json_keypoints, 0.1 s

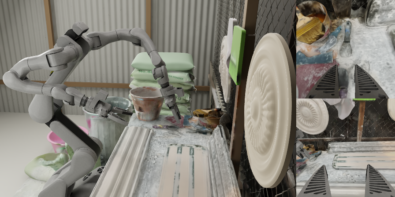R 343 -258 217, 94 -1 -35, -1 -100 -1, 118. L 613 66 82, 37 0 -93, -12 -99 -5, 50. Camera 608 -1699 865, -10 93 -34, 99 11 0
{"right": {"points": [230.3, -256.9, 258.4, 343.5, -188.7, 217.0, 342.0, -327.0, 216.0]}, "left": {"points": [568.2, 66.0, 193.4, 608.7, 31.4, 80.4, 617.0, 100.3, 83.6]}}

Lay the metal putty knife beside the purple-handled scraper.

{"left": {"points": [578.9, 66.6, 191.7, 622.8, 29.5, 80.4, 631.9, 100.7, 83.5]}}
